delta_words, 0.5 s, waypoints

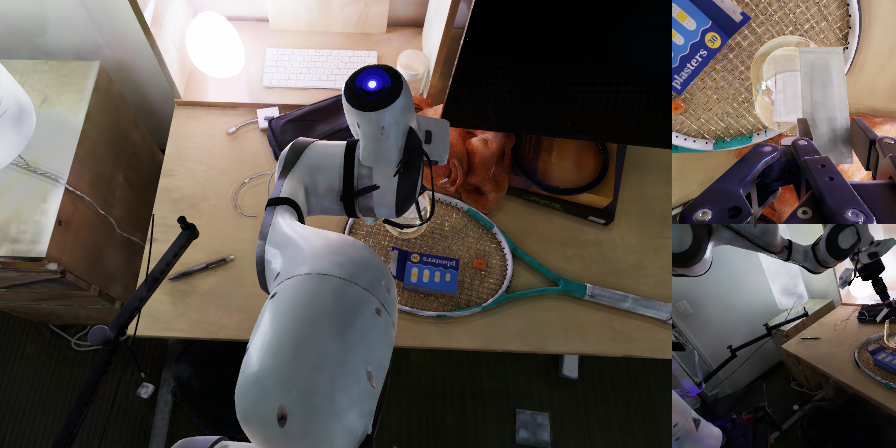R 111 780 425, 20 97 16, -59 -1 81, 34. Camera 967, 0 92 40, 100 0 0

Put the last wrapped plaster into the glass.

R right 50 down 15 away 9 tipaway 11 ccw 1 tipright 14 close 34
